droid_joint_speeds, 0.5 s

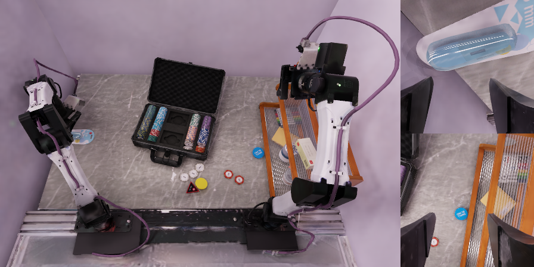R joints -7 85 112 -70 -10 -9, 337 -324 367, 74 9 -66, 11 -99 -1, 60. L joints 27 136 118 -73 -3 53, 366 543 50, -3 2 -100, -42 -91 -1, 65. Camera -187 -1 951, 52 -4 -85, -1 -100 4

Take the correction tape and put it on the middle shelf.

[0.00, 0.00, 0.00, 0.00, 0.00, 0.00, 0.31, -0.03, -0.13, -0.28, 0.20, -0.09, 0.97, 0.09]
